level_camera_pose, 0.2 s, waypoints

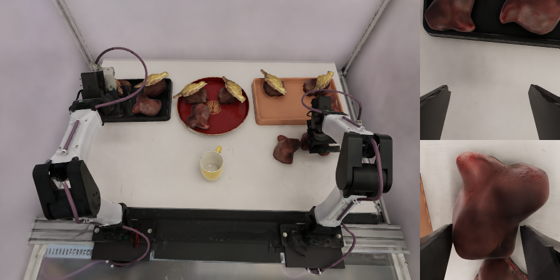R 390 902 514, 43 87 24, -1 26 -96, 74. L -334 771 564, -9 73 68, 99 0 12, 85. Camera 939, -1 87 50, 100 1 0
R597725379543587524499526404074 L417693391491573568599500512085

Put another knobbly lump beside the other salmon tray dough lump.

R596716382543584532501535406032 L417693391491573568599500512087
